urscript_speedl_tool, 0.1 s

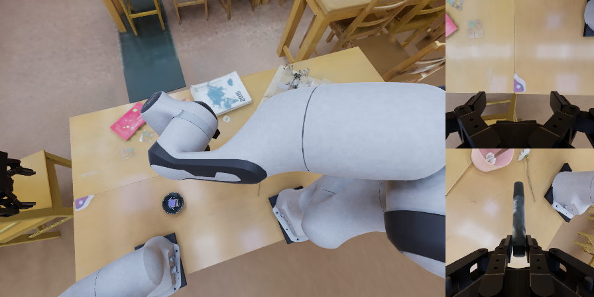R -20 631 135, 43 85 -29, 72 -52 -46, 18. L -545 521 52, 1 100 0, 32 0 -95, 85. Camera 862, 1 95 32, 100 -1 0

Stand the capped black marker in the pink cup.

speedl(in_tool([0.164, 0.113, -0.156, -0.04, -0.77, -1.19]), a=5) # right
rq_move(255) # right
speedl(in_tool([0.000, 0.000, 0.000, 0.00, 0.00, 0.00]), a=5) # left
rq_move(0) # left
